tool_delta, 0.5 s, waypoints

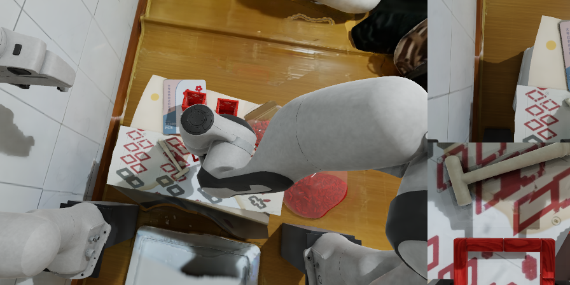R -40 744 171, -2 100 0, -32 -1 95, 61. L -391 493 263, 1 100 2, 100 -1 -8, 78. Camera 806, 0 97 25, 100 0 0

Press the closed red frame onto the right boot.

R411541408501498532490
